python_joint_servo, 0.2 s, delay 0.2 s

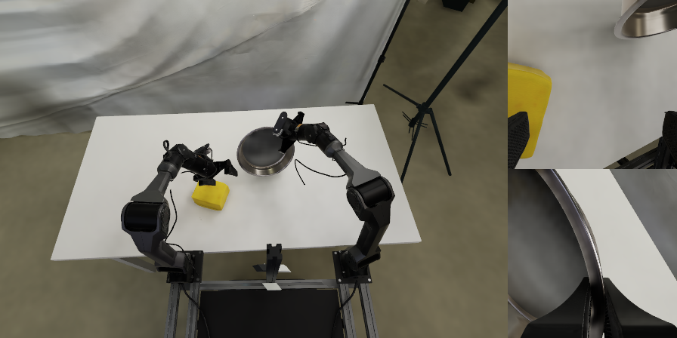R joints 21 107 -85 17 32 -56, 461 -77 198, 56 39 -73, 80 -48 36, 5. L joints -4 97 -61 -40 62 11, 301 149 147, 4 -57 -82, 5 -82 57, 99. Camera -148 36 1037, 47 0 -88, -3 -100 -2
right.servo_j([0.366, 1.874, -1.484, 0.292, 0.562, -0.976])
right.gripper.move(0.005)
left.servo_j([-0.078, 1.685, -1.068, -0.705, 1.085, 0.184])
left.gripper.move(0.099)

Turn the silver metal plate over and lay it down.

right.servo_j([0.470, 1.836, -1.554, 0.122, 0.399, -1.297])
right.gripper.move(0.000)
left.servo_j([-0.013, 1.702, -1.084, -0.952, 1.122, -0.246])
left.gripper.move(0.100)
